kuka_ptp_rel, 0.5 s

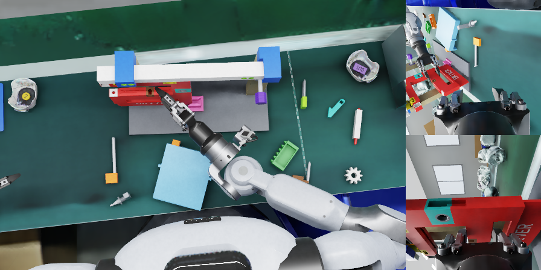R joints -57 56 -29 106 116 18 -17, 427 72 141, 78 63 0, -1 1 -100, 44. L joints 72 28 34 -95 58 -6 -69, 252 427 179, 41 -71 -56, 0 62 -79, 56. Camera 120 -3 1273, 17 -2 -99, -11 -99 0

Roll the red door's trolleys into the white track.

R: PTP_REL {A1 -0.63, A2 -1.84, A3 0.73, A4 0.63, A5 0.93, A6 -0.72, A7 -1.03}
R: GRIP(0.0)
L: GRIP(56.9)
